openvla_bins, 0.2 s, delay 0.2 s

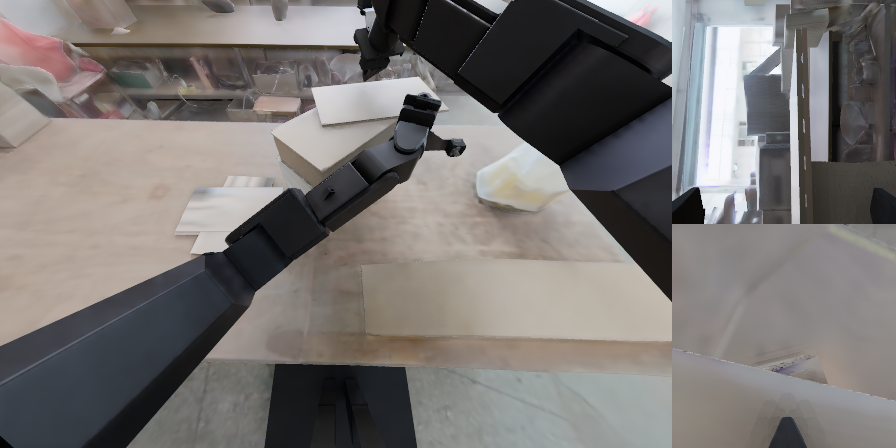R 77 -386 489, -21 6 98, 91 -36 22, 0. L 188 -251 432, 40 -78 47, -1 52 86, 75. Base. Camera 526, 0 -50 -86

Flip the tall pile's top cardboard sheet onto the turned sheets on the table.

127 128 127 128 128 127 0 128 127 127 129 128 128 196 128 128 128
